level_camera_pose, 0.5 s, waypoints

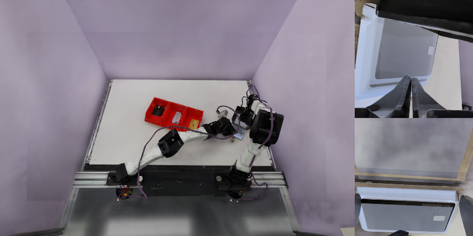R 425 938 512, 7 99 15, 89 1 -46, 88. L 381 939 463, 81 44 39, 53 -83 -17, 0. Camera 969, 0 86 52, 100 0 0
R606735378507599515589501454088 L595735366581544539553417483000

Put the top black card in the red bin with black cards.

R606734377508599515587501450088 L593742365577551538559421485000
